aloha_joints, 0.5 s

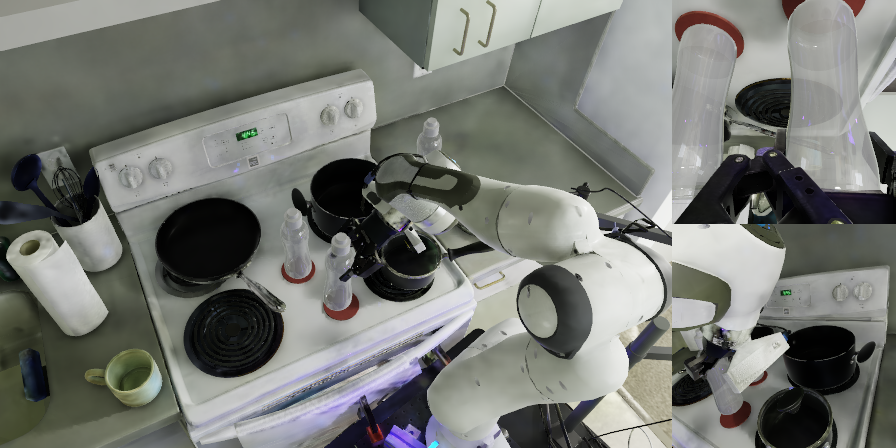R joints 3 -27 -21 -154 43 120 -117, 393 36 148, 19 68 -70, -96 27 -1, 65. Camera -173 477 1147, 51 -39 -76, -61 -79 0
[0.044, -0.474, -0.358, -2.693, 0.756, 2.095, -2.051, 0.73]

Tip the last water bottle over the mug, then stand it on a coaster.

[0.044, -0.466, -0.371, -2.713, 0.762, 2.108, -2.080, 0.29]
